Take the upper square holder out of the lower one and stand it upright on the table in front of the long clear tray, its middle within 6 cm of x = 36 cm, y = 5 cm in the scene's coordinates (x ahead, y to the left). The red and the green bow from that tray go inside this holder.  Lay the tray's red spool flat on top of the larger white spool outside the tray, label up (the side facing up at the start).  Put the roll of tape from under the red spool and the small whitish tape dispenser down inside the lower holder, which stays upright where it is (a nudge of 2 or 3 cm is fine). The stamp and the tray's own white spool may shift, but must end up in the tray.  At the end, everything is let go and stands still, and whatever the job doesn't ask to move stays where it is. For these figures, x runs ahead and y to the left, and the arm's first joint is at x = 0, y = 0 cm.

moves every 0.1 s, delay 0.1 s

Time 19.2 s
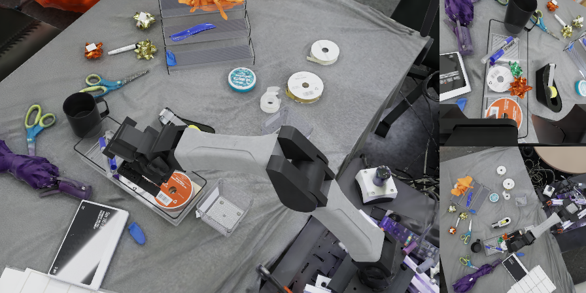C557 R467759401475583549552468579071

R489501517505501501500
R489501516504502501500
R490502516504502501500
R492502515504502501500
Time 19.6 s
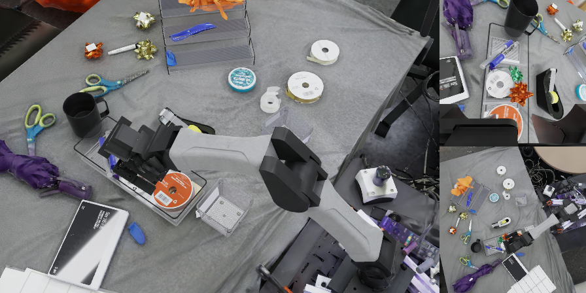C557 R464761404475582551552467579071

R494503514504502500500
R493503514504502501500
R493502514503502501500
R494500512503502501500
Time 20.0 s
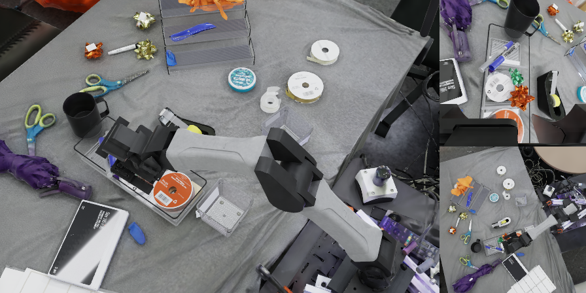C557 R463762405475582551552467579071

R495497511503502501500
R497497509503502501500
R497497509503502501500
R498497509503502500500
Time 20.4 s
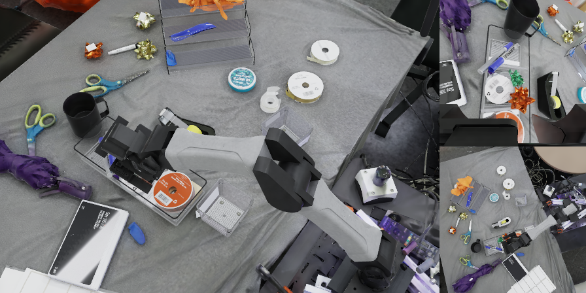C557 R462763406475582551552467579071

R498498508503502500500
R500499506
R502500502
hold
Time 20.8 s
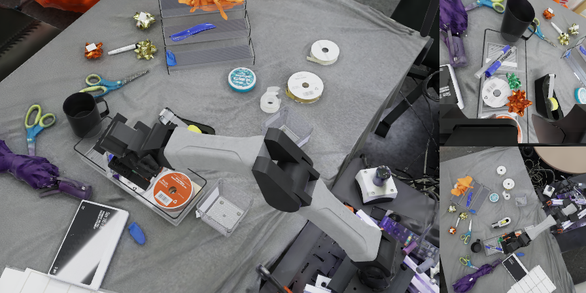C557 R461762408475580554554465577071

hold
hold
hold
R502507504498500499500
R504514509
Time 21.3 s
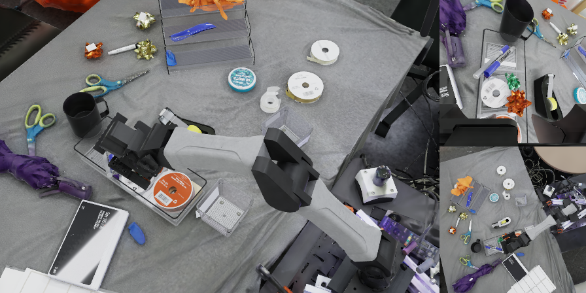C557 R461762408475580555554465576071

R504514508
R504516509498500498500
R500516507
R497515505498499500500
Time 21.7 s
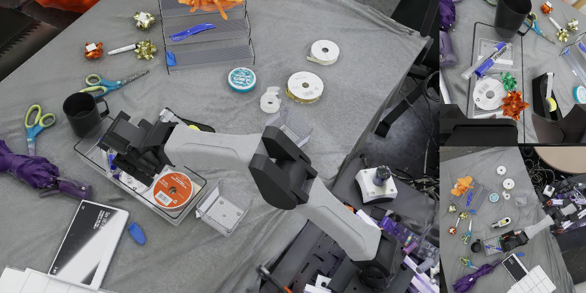C557 R464766412479581554554463576071

R496510503
R494506504498499502500
R492504504499499503500
R491505505499498503500
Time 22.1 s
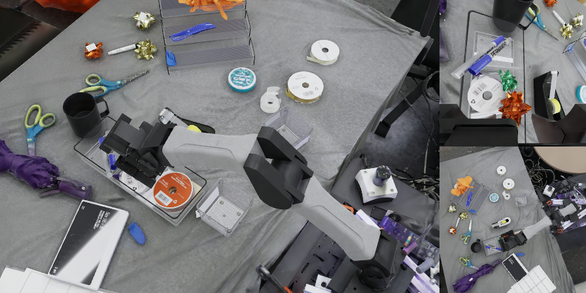C557 R464770413481582554554463576071

R493507503498498502500
R494507502498498502500
R493507502498498503500
R494504500498498503500
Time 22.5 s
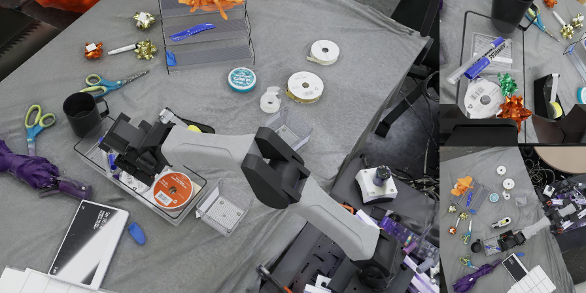C557 R463772415481582554554462576071

R493503500498498503500
R494503498498498503500
R494503498498498503500
R494502498498499503500
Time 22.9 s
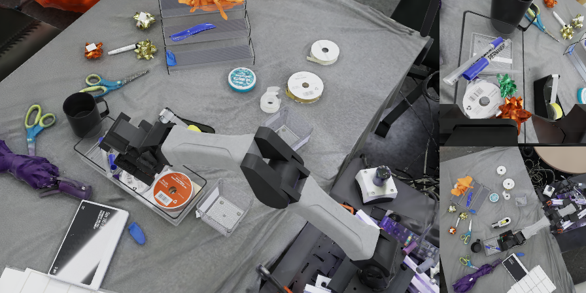C557 R463772416480581555554462575071

R495503497497499502500
R496502497498499502500
R497502498
hold
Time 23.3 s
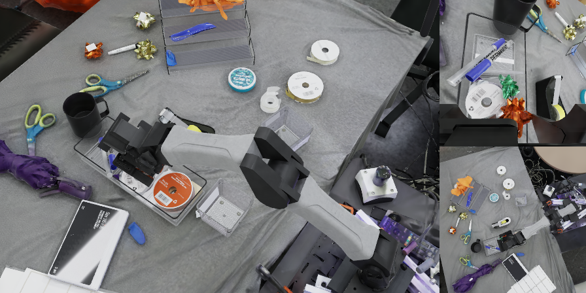C557 R462772415478582553553464577071

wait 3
R502500500
R502500500
R502500500
hold
R502501499
hold
hold
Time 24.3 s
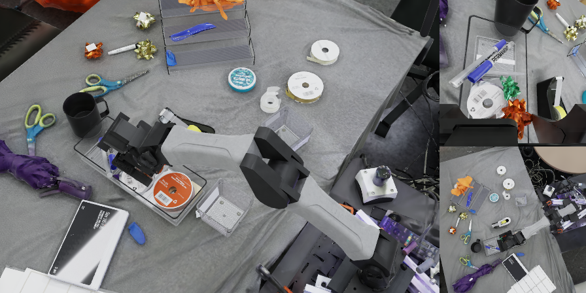C557 R461772415477582553554465577071

hold
R500498500
R500498500
R500498500
R499497501
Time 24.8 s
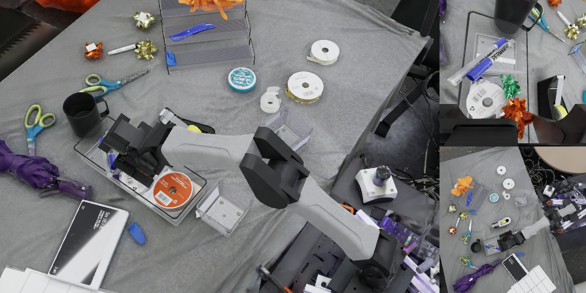C557 R462773415478582552553465577071

R499497501
R499496501
R499496501500500500495
R499497501500500500495
R499497501500500500490
R499497501500500500490
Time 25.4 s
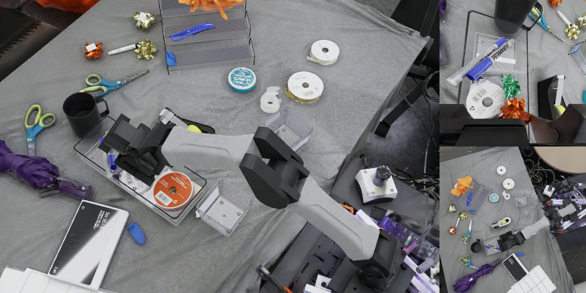C557 R462773415478582552553465577062

R499497501500500500490
R499497501500500500490
R500498500500500500490
R502501499500500499490
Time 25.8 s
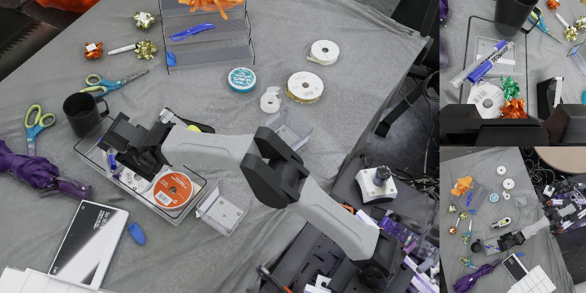C557 R461772415477582553554465577047

R503502499499500499490
R503502499499500499490
R503502499499500499490
R502502499499500499495
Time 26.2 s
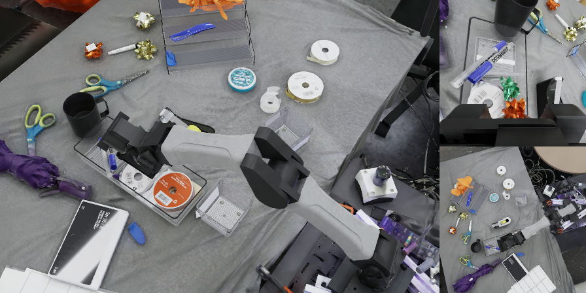C557 R461772415477582553554465577031

R502502499500500499490
R502502499500500499495
R502502499500500499495
R502502499500500499495
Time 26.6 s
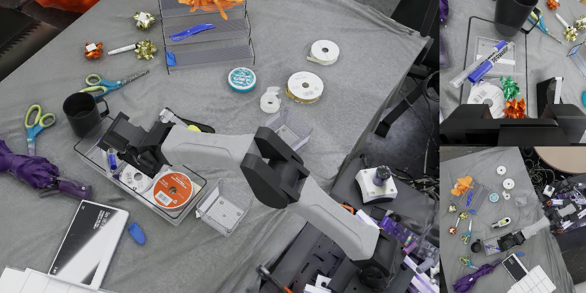C557 R461772415477582553554465577029

R502502499500500499505
R502489499
R502476499
R504456498
R505437497
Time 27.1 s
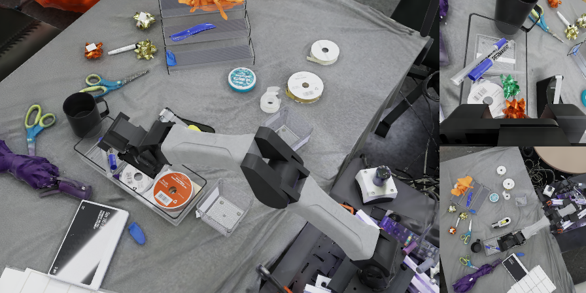C557 R462771415479583552553465577029

R519430487
R534428477501500502500
R542441471
R537458471501500504500
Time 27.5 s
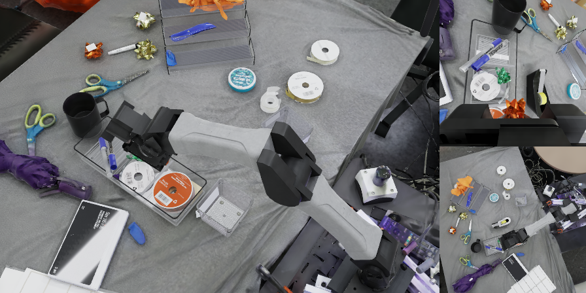C557 R470756411481584551552465578029

R531478473500500505500
R516490479501500505500
R512492478501500507500
R510488476502499510500
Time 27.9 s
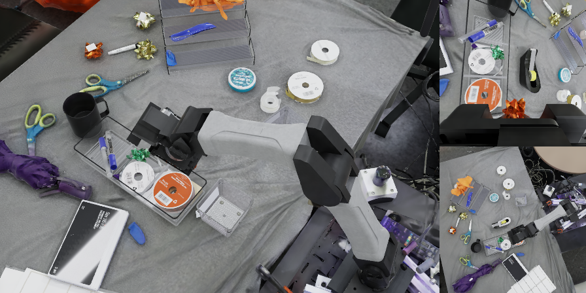C557 R485751404485586549551464578029

R516484472502499510500
R505481481502499511500
R503482482502500512500
R506487480502500511500
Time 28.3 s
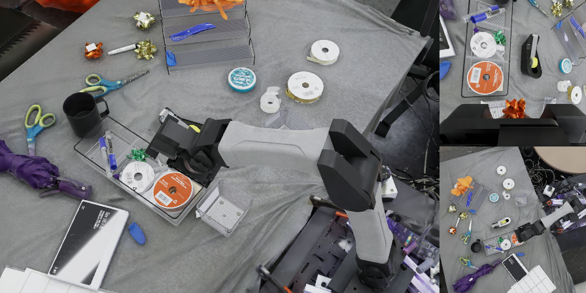C557 R495751397486587548550465579029

R512491477501499509500
R510490478501499509500
R504489482501499510500
R502490484501500510500
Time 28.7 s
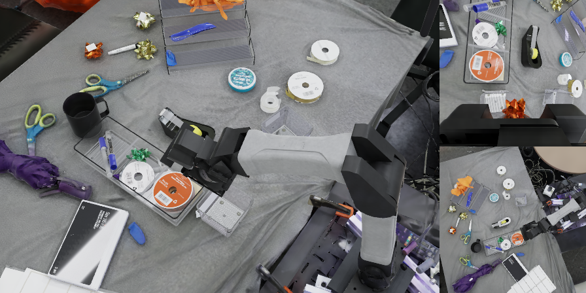C557 R502750391485587547550466579029

R498491487501500509500
R495495489501499509500
R493498491501499509500
R494499492501499508500
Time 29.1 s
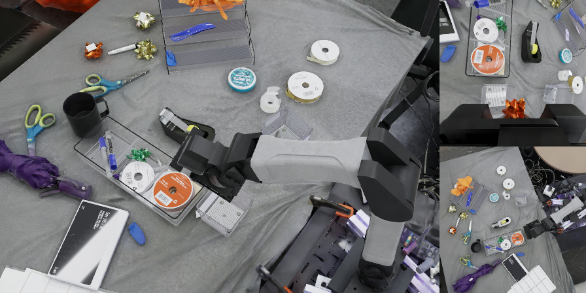C557 R507749387484587547551467579029

R492499492501499508500
R490496493501499509500
R488497494501499509500
R487499496501499509500
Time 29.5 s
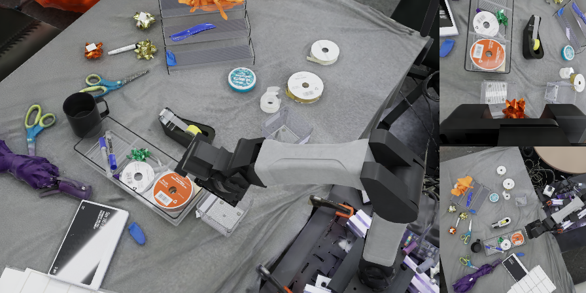C557 R509752386484587547551467579029

R486498497501499509500
R486497496501499509500
R486495497501499509500
R486494497501499509500
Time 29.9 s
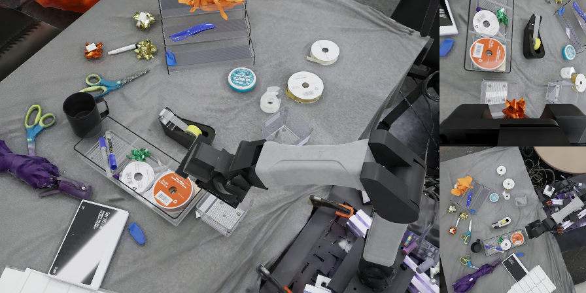C557 R509753386484587547551467579029

R487494496501499508500
R487493496501499508500
R489494497501499507500
R492495498500500505500
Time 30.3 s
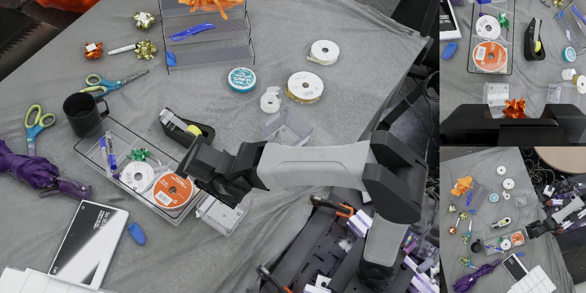C557 R507752385480586547552468579029

R496498499
hold
hold
hold
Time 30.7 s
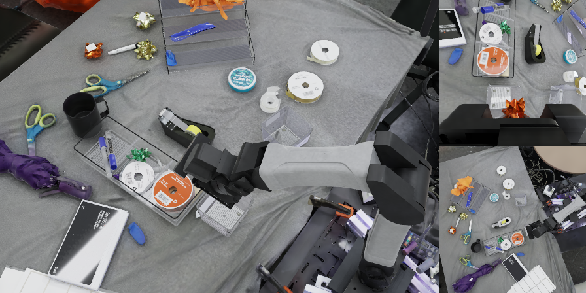C557 R506751385477585547553470579029

hold
R501510499500501499500
R501519498500503499500
R501530499500503499500
R502538500500503498500
R501532502501502498500
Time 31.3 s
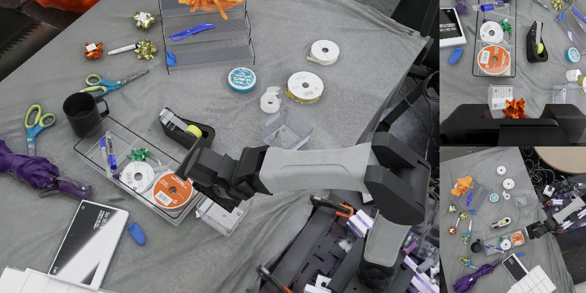C557 R506754384476585547555472579029

R500531503
R499528504
R498527504
R500524503
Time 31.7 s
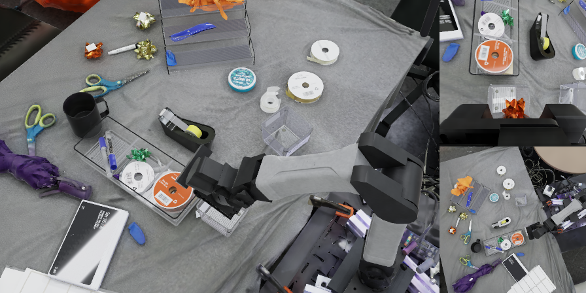C557 R506762384476585547555472578029

R501522503501501497500
R501519503
R503520503501501497500
R505521503501501497500
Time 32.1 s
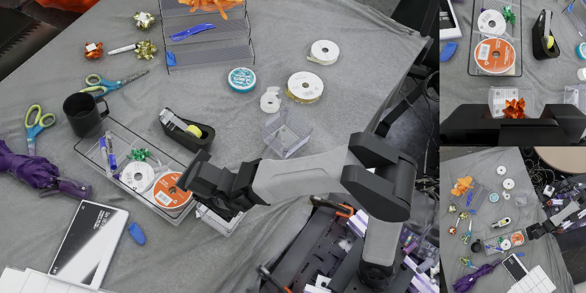C557 R505766384475585547556472578029

R505519502501501496500
R505518502501501496500
R504518503501501496500
R505516503501501496500
